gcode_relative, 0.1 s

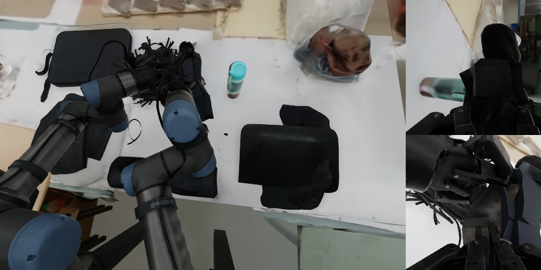R 752 -55 308, 63 24 -74, 59 -77 25, 10. L 844 -36 282, 59 -73 -35, 22 -27 94, 37. Camera 467 -195 870, 22 7 -97, 11 -99 -4

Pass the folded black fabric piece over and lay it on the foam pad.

T1 G91 G1 X0.2 Y-0.4 Z-0.2 A0.0 B0.0 C0.1 S50.0
T2 G91 G1 X0.0 Y0.0 Z0.0 A0.0 B0.0 C0.0 S6.3
